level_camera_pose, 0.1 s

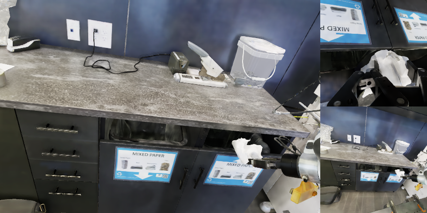R 452 512 522, -45 64 62, -88 -22 -42, 51. Camera 451, 10 53 84, 98 -18 0
R613628380455564562412478458051

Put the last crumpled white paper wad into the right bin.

R618637390458562567410481461012
